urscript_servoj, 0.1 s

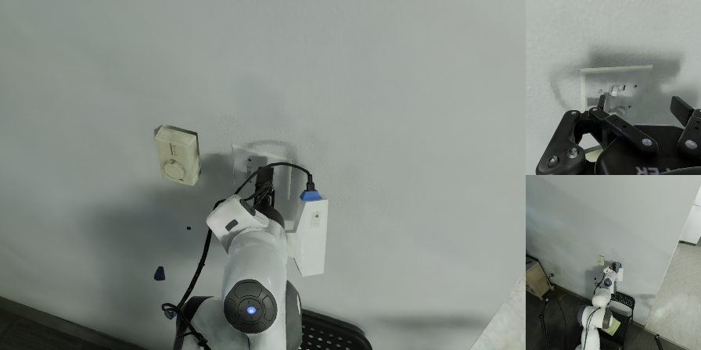R joints 7 13 1 -115 -11 194 -82, 773 146 472, 89 17 -42, -41 -9 -91, 89. Camera 150 -11 1226, 65 17 -74, 27 -96 1
servoj([0.1294, 0.2338, 0.0194, -2.0083, -0.1923, 3.3860, -1.4295])
rq_move(0)

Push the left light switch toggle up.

servoj([0.1853, 0.2631, -0.0383, -1.9831, -0.1615, 3.4001, -1.4487])
